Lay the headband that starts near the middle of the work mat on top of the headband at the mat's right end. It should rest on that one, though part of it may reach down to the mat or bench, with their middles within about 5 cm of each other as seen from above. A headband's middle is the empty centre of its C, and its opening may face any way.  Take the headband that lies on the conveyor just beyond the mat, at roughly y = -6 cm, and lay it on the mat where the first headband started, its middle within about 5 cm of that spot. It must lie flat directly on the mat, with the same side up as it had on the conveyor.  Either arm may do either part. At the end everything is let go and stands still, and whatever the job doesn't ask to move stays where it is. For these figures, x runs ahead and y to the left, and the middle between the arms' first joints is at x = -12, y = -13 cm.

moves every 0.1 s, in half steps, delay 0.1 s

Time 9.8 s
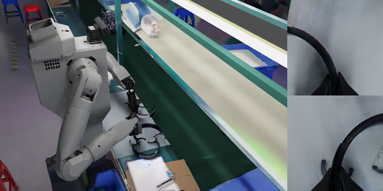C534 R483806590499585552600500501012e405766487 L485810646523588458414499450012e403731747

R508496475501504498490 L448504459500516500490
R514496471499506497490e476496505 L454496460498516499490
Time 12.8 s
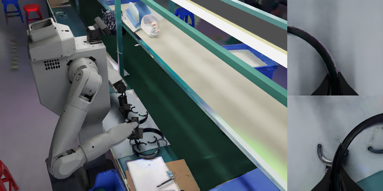C534 R486805581502585552600500496012e396765490 L468811633516588455406499465012e399738744

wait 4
R501518503 L500518500
R505534504500502500490 L500532500
R506532502 L500530500
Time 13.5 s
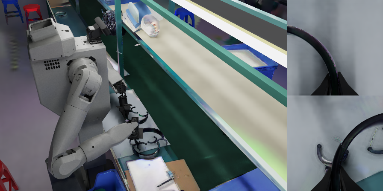C534 R486807582502585552600500496012e396765491 L469813634516588455406499465012e399739743

R504528502 L496526498
R504524502 L498524499
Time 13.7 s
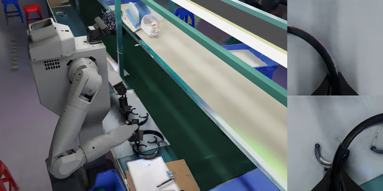C534 R486810582502585552600500495012e396766492 L468815634515588456406498465012e399739743

R504524502 L498524499e487518490
R504520502 L500518500e484518491
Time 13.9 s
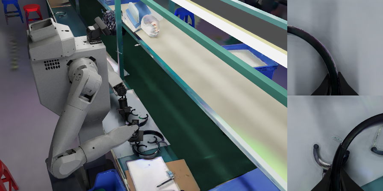C534 R486812582502585552600500495012e396766492 L469818634516588456406500465012e398741742

R504516502e492508514 L494518498
R504514502e492506514 L493518497
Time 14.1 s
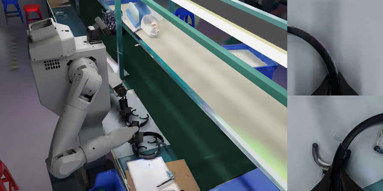C534 R486814582502586552600500495012e395767493 L469819634516588456406500465012e397742741

R502516501 L498516499
R501518498 L500516500
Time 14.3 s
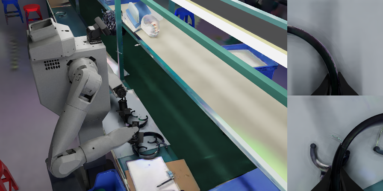C534 R486815582503585552600499495012e395767494 L468821633515588455406499465012e397743741

R503518499 L500516500
R502512501 L498510499
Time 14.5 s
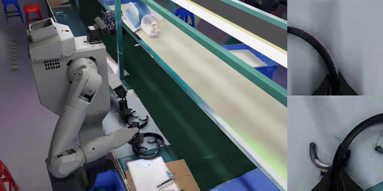C534 R486817582503586552600500495012e394767494 L469822634515588456406499465012e397743741

R502504501 L498504499
hold
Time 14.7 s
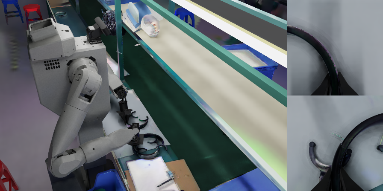C534 R486818582502586552600500495012e394767495 L469822634515588456406499465012e397743741

hold
R502500501500502500519 L498502499498500499519
R502500501500502500519 L498502499498500499519
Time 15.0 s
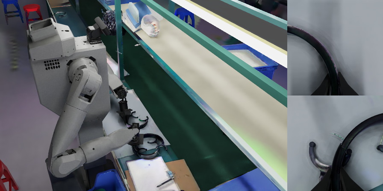C534 R486818582502586552600500495013e394767495 L469822633516588455406499465013e397743741

R502500501500502500517 L497502501500500500517
hold
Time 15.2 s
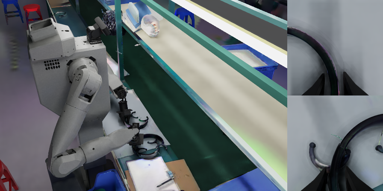C534 R487817582503585552600500495029e394767495 L469822633516588454406499466029e397743741

hold
hold
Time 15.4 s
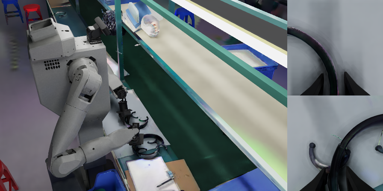C534 R487817582503585552600500495029e394767495 L468822633515588454406499466029e397743741

hold
R499474491 L499472508
R499448482 L497446514
R498414469501498498532 L490414529500500500532
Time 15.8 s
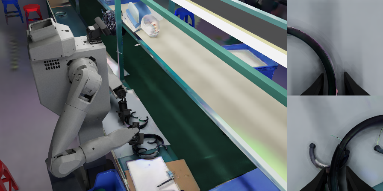C534 R487813581504585552600499494029e394767494 L466819633515588454406498466029e396741742

R494402456500498500532 L495392543501500498532
R491414459497498501540 L494402545501500498540
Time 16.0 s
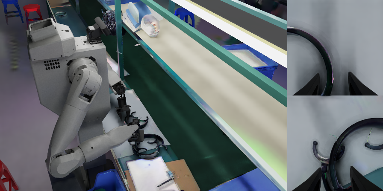C534 R487803577504585553600499494058e394764490 L466809636515588454406498466058e393736745

R489432468497498501532 L494422541502498501533
R490464483499498502522e492490493 L496458524502498501522
